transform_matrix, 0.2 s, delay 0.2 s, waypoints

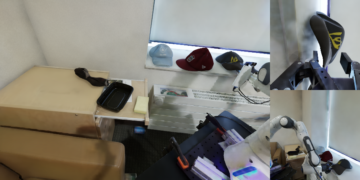R 325 -678 94, 76 -64 -15, 7 -14 99, 43. Camera 81 410 506, 62 -46 -64, -55 -83 7
matrix: 0.648 0.069 0.758 0.325 0.758 -0.143 -0.636 -0.678 0.065 0.987 -0.145 0.094; gripper: 0.043

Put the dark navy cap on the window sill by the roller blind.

matrix: 0.643 0.048 0.765 0.329 0.763 -0.132 -0.633 -0.677 0.070 0.990 -0.121 0.102; gripper: 0.085
